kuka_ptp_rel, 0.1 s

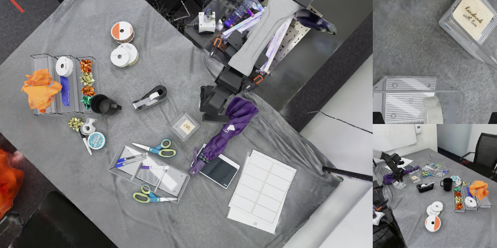R joints 11 92 52 -36 8 -30, 283 7 80, 28 -9 -96, 60 -76 25, 35. Camera 460 61 843, -4 -4 -100, -69 73 0

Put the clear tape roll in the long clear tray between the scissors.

PTP_REL {A1 -0.05, A2 0.35, A3 -0.31, A4 0.69, A5 -0.01, A6 -0.09}
GRIP(34.1)
